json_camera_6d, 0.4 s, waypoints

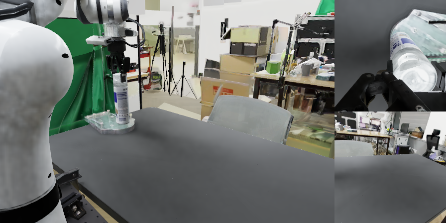R -201 -134 1056, 1 95 31, -69 -22 69, 58. Camera 436, 0 -95 -31
{"arm": {"position": [-0.201, -0.134, 1.056], "rotation": [-0.725, 0.223, -0.652, -0.688, -0.218, 0.692], "gripper": 0.058}}

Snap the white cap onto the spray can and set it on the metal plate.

{"arm": {"position": [-0.210, -0.123, 1.070], "rotation": [-0.742, 0.200, -0.640, -0.670, -0.213, 0.711], "gripper": 0.017}}
